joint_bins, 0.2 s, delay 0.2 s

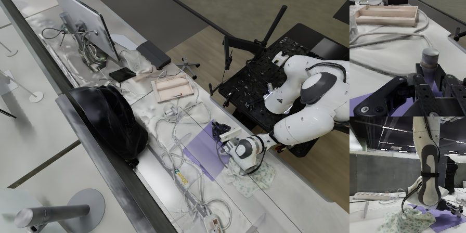R joints 26 50 -20 -121 -52 114 -17, 400 -188 51, -28 -92 -28, -95 30 -3, 23. Camera 894 -30 1032, -30 -34 -89, -75 66 0

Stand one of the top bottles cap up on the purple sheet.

127 129 129 129 129 128 128 0
